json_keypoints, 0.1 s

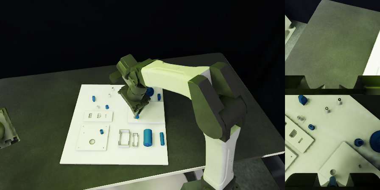R 335 -67 62, 28 18 -94, 48 -88 -2, 13. L 237 330 157, 62 21 -76, 32 -95 0, 31. Camera -115 1 703, 64 -13 -76, -19 -98 0
{"right": {"points": [301.2, -88.9, 174.9, 326.8, -52.7, 62.1, 342.8, -82.0, 61.3]}, "left": {"points": [162.7, 305.6, 248.5, 244.6, 306.4, 157.2, 228.6, 354.5, 157.3]}}

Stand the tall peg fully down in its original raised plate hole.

{"right": {"points": [303.6, -88.2, 172.4, 333.1, -58.3, 59.5, 342.7, -75.9, 59.2]}, "left": {"points": [162.6, 305.9, 248.6, 244.6, 306.7, 157.4, 228.6, 354.7, 157.5]}}
